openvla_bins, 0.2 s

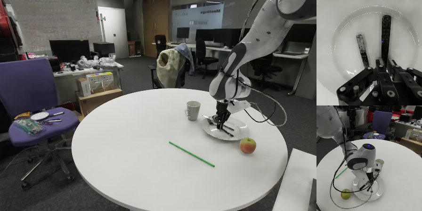R 349 121 957, 2 90 43, -86 24 -46, 12. Camera 555, -2 -90 -43

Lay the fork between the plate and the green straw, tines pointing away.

128 128 128 128 128 128 1
